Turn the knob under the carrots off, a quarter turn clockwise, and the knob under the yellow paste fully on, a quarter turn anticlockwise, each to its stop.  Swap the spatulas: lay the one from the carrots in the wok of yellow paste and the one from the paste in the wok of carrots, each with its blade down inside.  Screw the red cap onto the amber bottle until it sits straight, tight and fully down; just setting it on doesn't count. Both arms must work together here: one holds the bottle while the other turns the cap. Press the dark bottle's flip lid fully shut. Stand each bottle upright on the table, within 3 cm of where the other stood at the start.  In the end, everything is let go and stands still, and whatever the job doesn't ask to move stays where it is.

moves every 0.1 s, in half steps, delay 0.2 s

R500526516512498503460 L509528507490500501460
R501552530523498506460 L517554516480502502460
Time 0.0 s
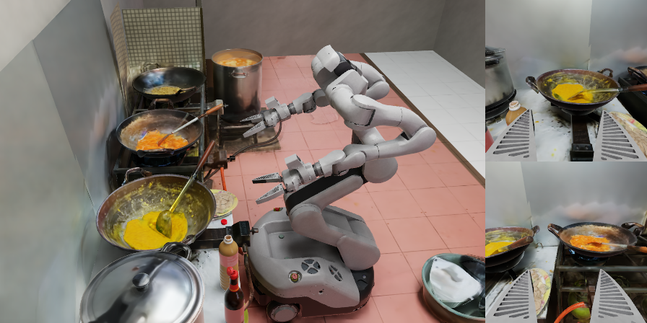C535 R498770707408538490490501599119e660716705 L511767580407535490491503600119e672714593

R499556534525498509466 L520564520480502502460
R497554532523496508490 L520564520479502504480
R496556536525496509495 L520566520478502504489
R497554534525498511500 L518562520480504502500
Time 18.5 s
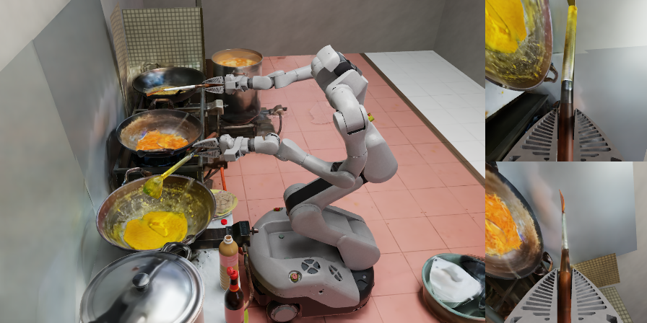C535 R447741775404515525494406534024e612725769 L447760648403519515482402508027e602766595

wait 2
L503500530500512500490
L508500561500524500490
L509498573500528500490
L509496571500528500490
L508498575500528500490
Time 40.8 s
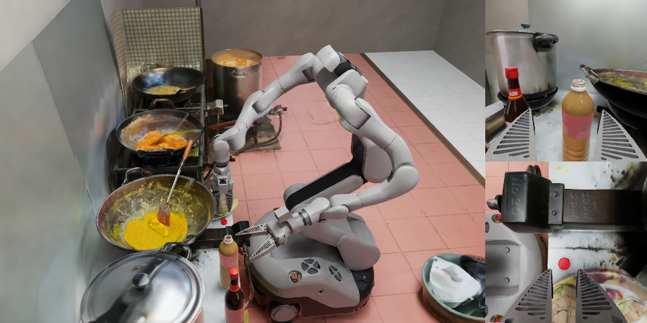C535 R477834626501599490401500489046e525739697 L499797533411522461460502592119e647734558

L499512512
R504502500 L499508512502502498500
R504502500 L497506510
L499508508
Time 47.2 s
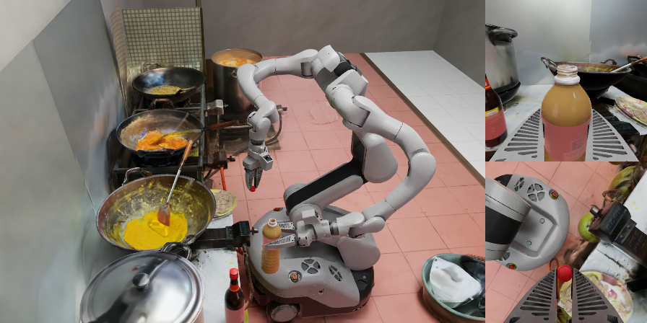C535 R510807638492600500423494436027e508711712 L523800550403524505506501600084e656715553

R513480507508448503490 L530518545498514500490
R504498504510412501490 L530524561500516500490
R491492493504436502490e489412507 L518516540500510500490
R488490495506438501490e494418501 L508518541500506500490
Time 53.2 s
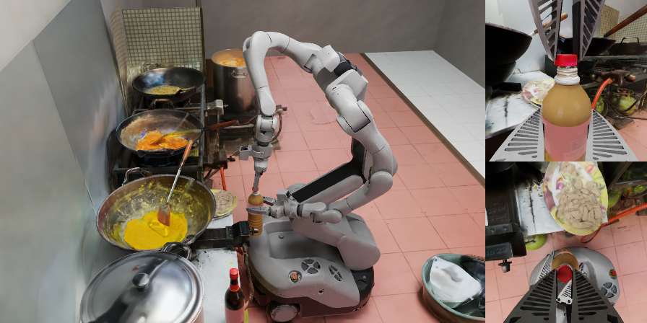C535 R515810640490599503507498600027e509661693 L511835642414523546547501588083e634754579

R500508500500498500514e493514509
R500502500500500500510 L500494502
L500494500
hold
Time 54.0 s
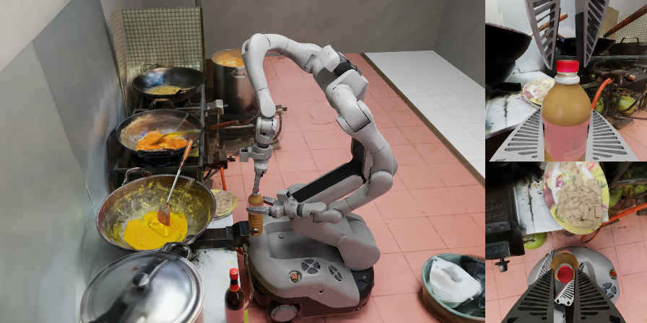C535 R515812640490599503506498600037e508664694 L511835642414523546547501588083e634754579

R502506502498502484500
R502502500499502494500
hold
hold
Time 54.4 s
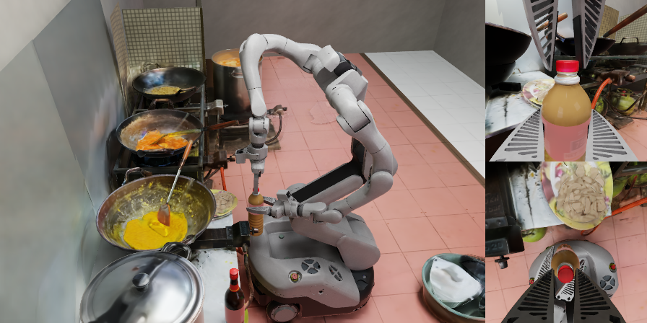C535 R516812640500600502506498600037e506666698 L511835642414523546547501588083e634754579

hold
hold
hold
hold
hold
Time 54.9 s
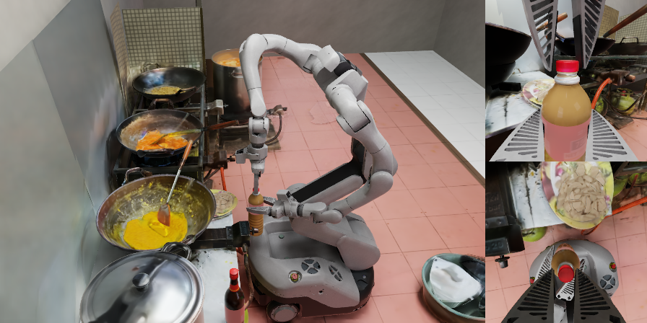C535 R516813640500600502506498600037e506666698 L511835642414523546547501588083e634754579

hold
R500502504
R497504508496500498500
R500502504496500498495
R500500498498500500495
R500500496500498500495
R500500498500498500495
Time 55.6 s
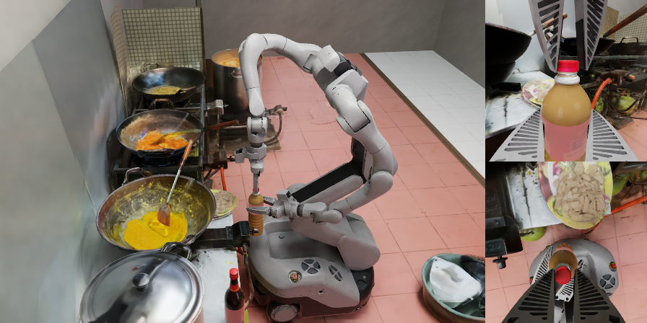C535 R516813642502600501507499600034e506666700 L511835642414523546548501588083e634754579

R502500498500498500495
R502500500500500500495
R502500500500500500495
R502500500500500500495
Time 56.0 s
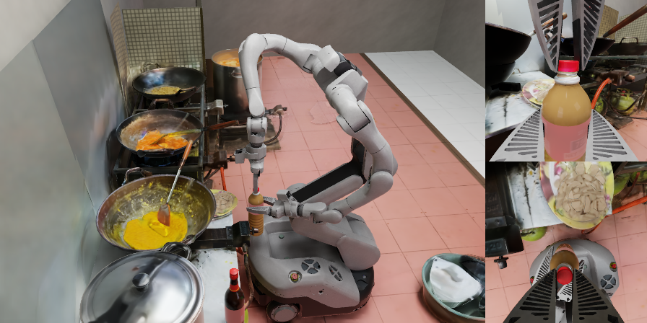C535 R516813641502600500506500600029e506666700 L511835642414523546548501588083e634754579

R502500500500500500495
R502504500500516500508
R502508500500532500500
R502508500500550500500
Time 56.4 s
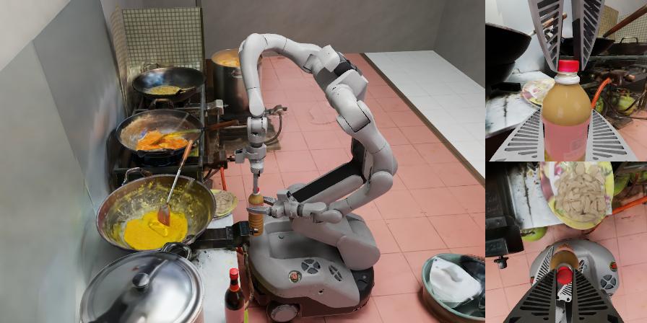C535 R516813641501600500508500600029e506666700 L511835642414523546548501588083e634754579

R502504500500564498500 L498498500
R502504502502570498500 L498496502
R500504502502568500500 L498496502
R500504502500540500500 L498498502
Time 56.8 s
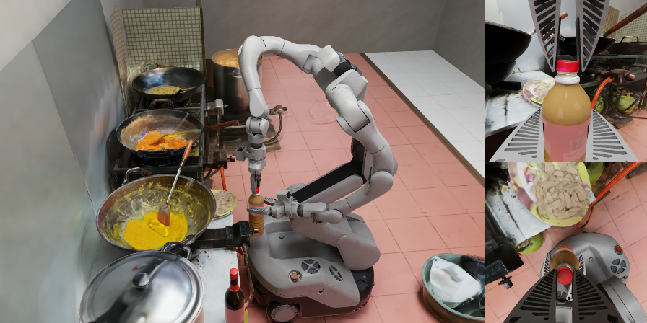C535 R516814641502600500545499589029e505671702 L511836642414524546547501588083e634754579

R500504502500512500500
L498496502
L498496502
L498496502
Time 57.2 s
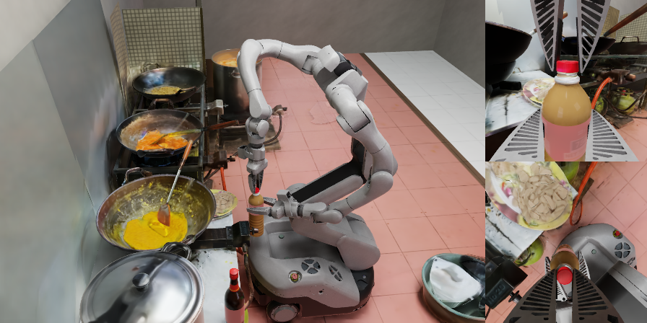C535 R516814640502600500564499577029e504677703 L511836642414524546547501588083e634754579

L498496502
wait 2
R502502500500534500500
R502502500500568500500
R502504502500580498500
R504506504502580498500
R504508504500546498500 L504506500
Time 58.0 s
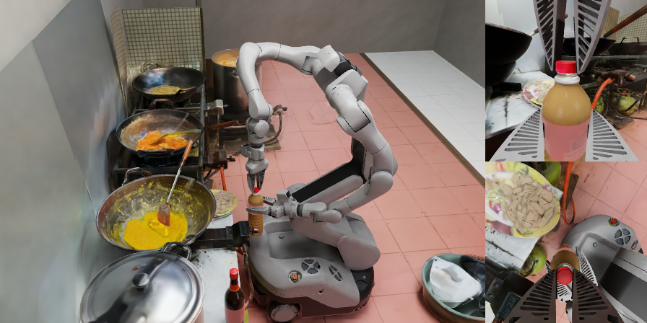C535 R516813640501600500585499553029e504683704 L511835642414523546547502588083e634754579

R504508502500512498500e500510502 L504508500
Re500492496 L502506500
hold
hold
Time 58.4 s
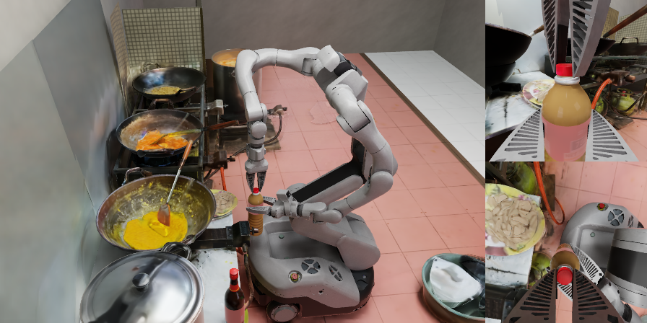C535 R516814640502600499596498528029e504692706 L511835642414523546547501588083e634754579

hold
R502500500500546500500
R502500500500592500500
R500502502502616498500
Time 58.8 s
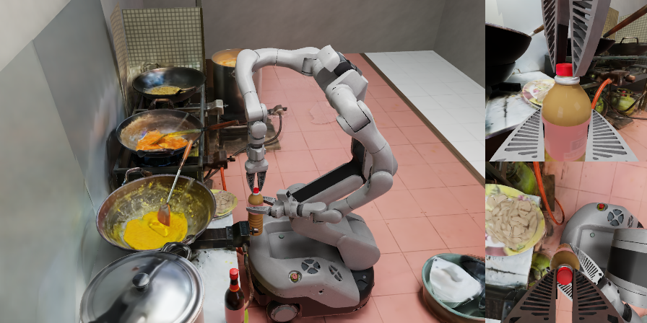C535 R516814640502600499597498523029e504692706 L511835642414523546547501588083e634754579

R500502502502632498500
R494500503504642498500
R489498507506646501500e508522559
R489498509506638501500e510530557
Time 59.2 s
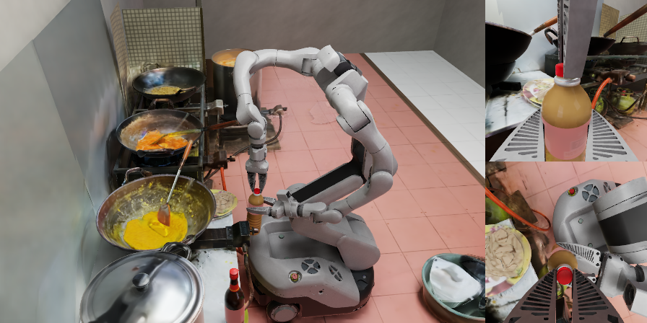C535 R517814639502600498592497462029e504695711 L511836642414524546547501588083e634754579

R491502509504628500500
R491502507502578500500
R491502509502532502500
R493502507502508502500
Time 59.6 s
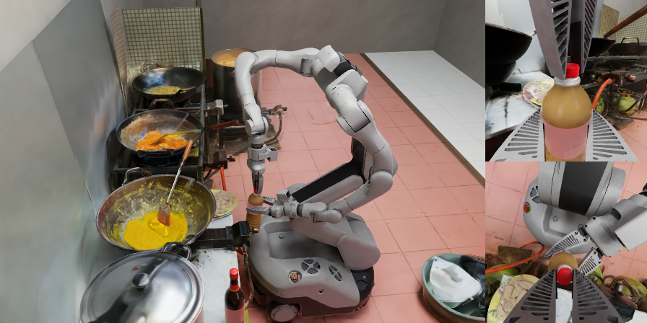C535 R516814638502600498534497406029e506699719 L511835642414523546547501588083e634755579

R493502505
R493500505
R493500505
R494500503
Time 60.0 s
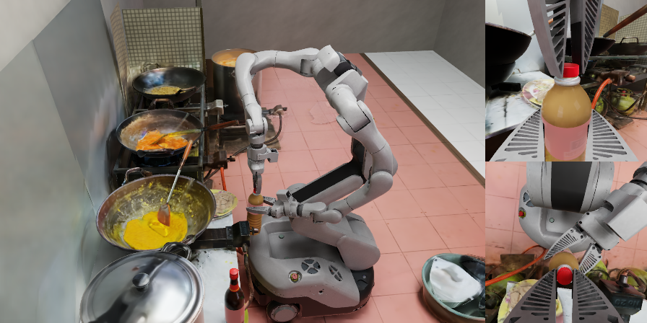C535 R515814639502600498525498403029e506700721 L511835643414523546547501588083e634755579

R494500503
R494500503
R496500504
R496500504
R496500502
R496500502
R496500502
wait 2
R498500502500500500531
R498500502500500500531
R500500498500498500517
hold
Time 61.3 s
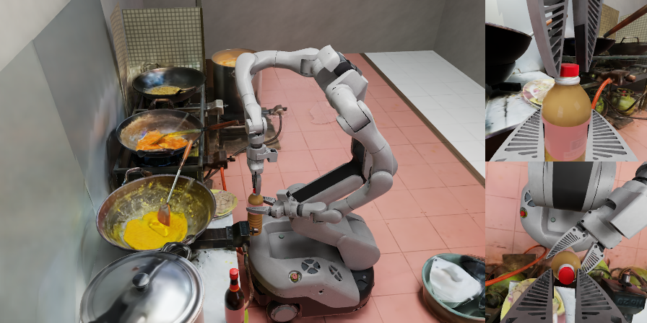C535 R515814640501600499525499403050e506700721 L511835642414523546547501588083e634755579

R502500496
hold
hold
R500470502
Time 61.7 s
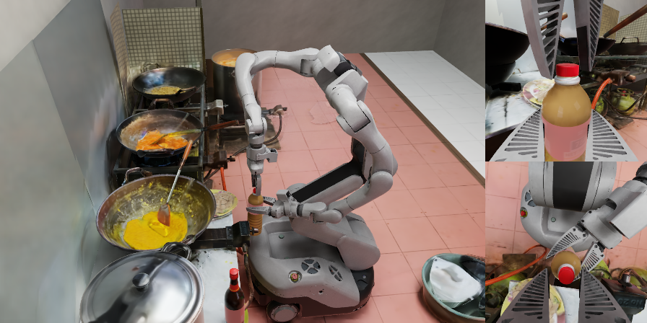C535 R515814640501600499525499403059e506700721 L511835642414523546547501588083e634755579

R499440508
R497436510
R493454529e498428524 L519492476500498498490
R493464550e504422539 L535486453500494498490
R484460555 L548488445500494498490
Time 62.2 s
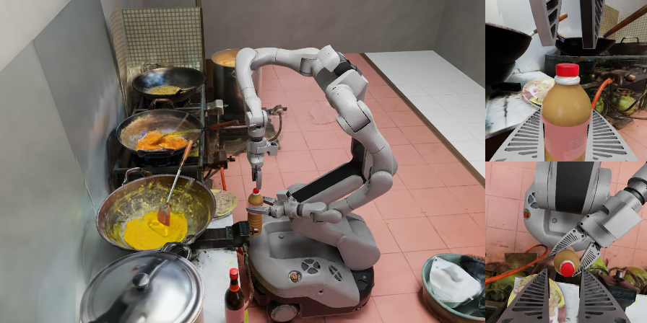C535 R515805642502600499526499403059e506695724 L511835641414523545547501588083e635754579

R491474533 L533492467
R494480538 L532490465500496500490
R497476554e519452548 L537484451500494500490
R490470561e526444557 L546482444500492498490
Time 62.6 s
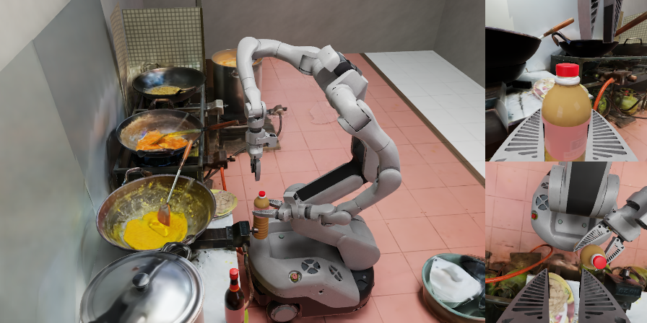C535 R514800651501600499526499403059e507684731 L518832632413524542544501590083e641749576

R488474535 L529490467
R492478537 L524488464500494498490
R494476556 L524478446500492500490
R490470561e542464561 L530476441500492500490
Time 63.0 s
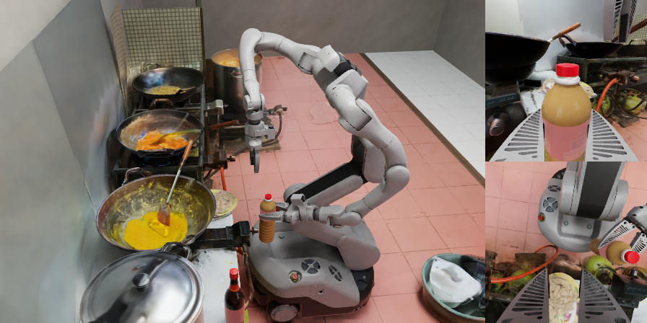C535 R513796661501600500526499403059e511677740 L524830623411525539540501592083e647744573

R490480535e525466533 L524476440500490498490
R489488505 L516472437500488498490
R496496500 L512478441500488498490
L506478442500488498490
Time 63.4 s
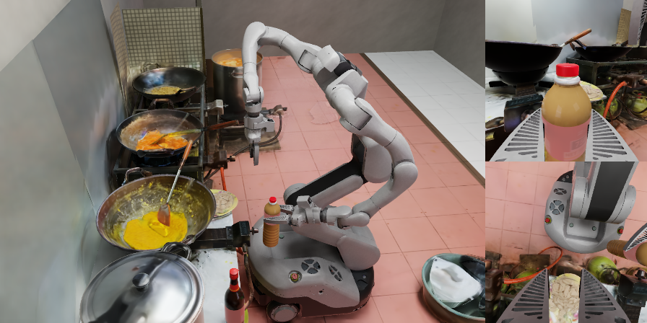C535 R512792669502600499526499403059e516673748 L528824611409525532534501594083e652737571

L498474438500486498490
Re500480496 L494474437500484498490
Re501478494 L492474437500484498490
R496496498 L490472437500484500490
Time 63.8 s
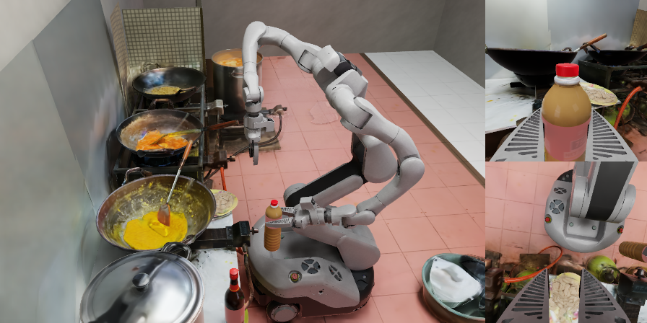C535 R512792670501600499526499403059e517672748 L528818598406525523524501597083e656732569

L488472437500484500490
L494484461500490498490
L494484461500490498490
L490478445500486498490
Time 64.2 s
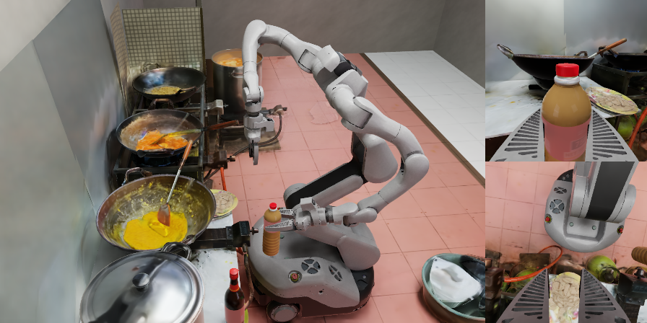C535 R512792669501600499526499403059e516670747 L526812586404525514514502599083e659727569

L487472434500484498490
Re502486498 L494484461502490498490
Re502486498 L494484461502490500490
L488478444500488500490
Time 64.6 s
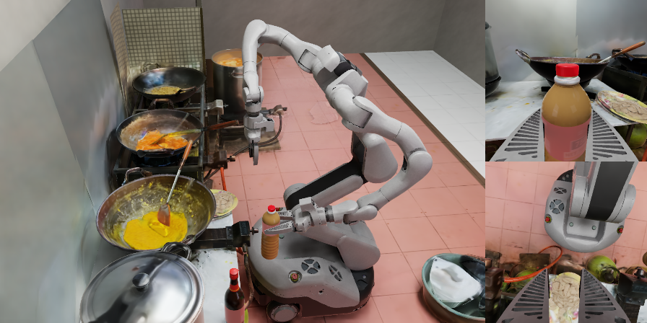C535 R512792669501600499526499403059e516670747 L523807576403525505506502600083e661724568

L485472434500484500490
L492486463500490498490e509494509
L486490464500490498490
L475486447500486498490
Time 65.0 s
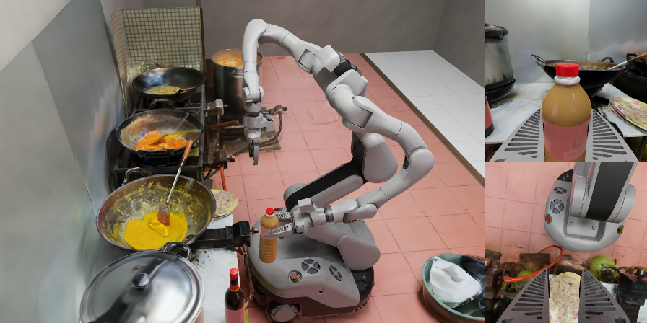C535 R512792669501600499526499403059e516669746 L521802565403525497498502600083e662722568

L470480439502486500490
L463484444502486500490
L457490443500486500490
L455490447500488500490
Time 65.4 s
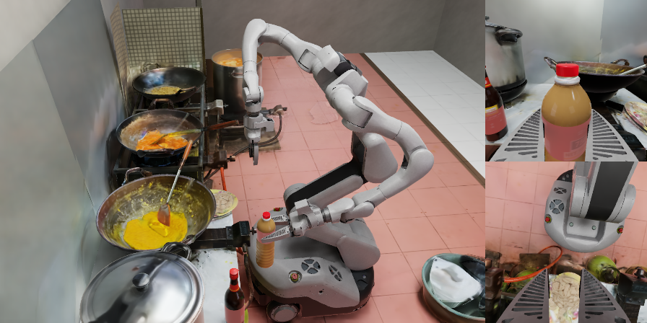C535 R512792669501600499526499403059e516669746 L516799555404525489489501599083e662723568

L451496451500488500490
L447500452500488500490
L443498450500488502490
L441500448500486500490
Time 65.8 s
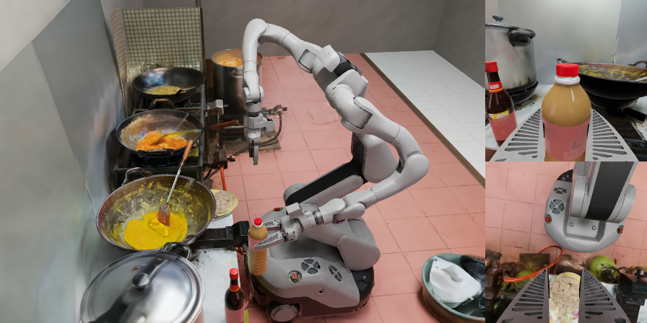C535 R512792669501600499526499403059e516668746 L508798545405526480480501598083e658728567

L441502448500486500490
L441500450500488502490
L463500470500492500490
L463502470500492500490
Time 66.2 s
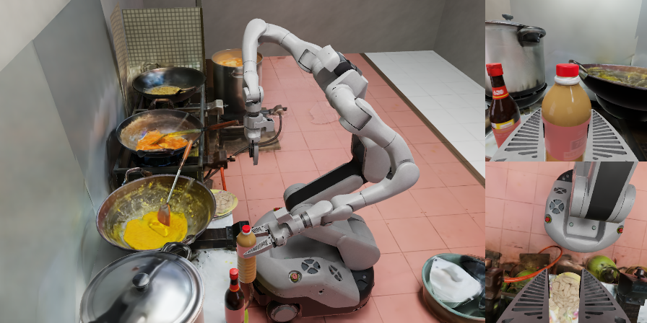C535 R512792669501600499526499403059e516668746 L497798535408525471471502596083e651736565

L452504459502490500490
Re502490498 L443504452502488500490
Re502490498 L463500470500494500490
L463500472500494500490
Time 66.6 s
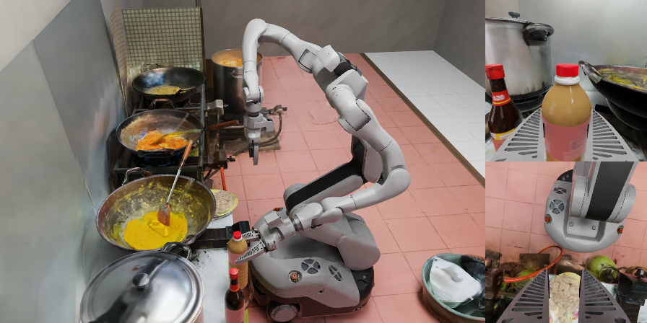C535 R512792669501600499526499403059e516668746 L488799527410525465464501593083e643742564

L452506459500490500490e451534503
L441504452500488500490e439540502
L463500470500492500490
L463498470500492500490
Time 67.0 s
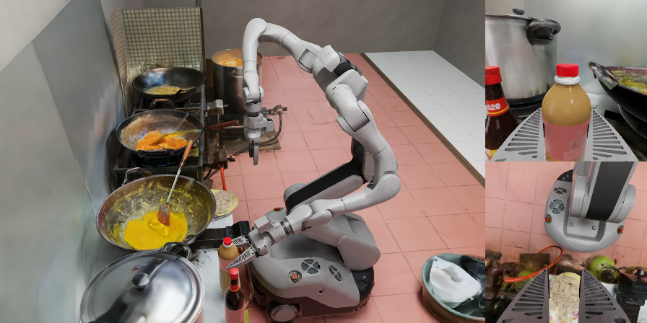C535 R512792669501600499526499403059e516668746 L480800519412525460459501591082e635747563

L456506459500488500490
L448502457500488500490
L461500472500492500490
L470504479
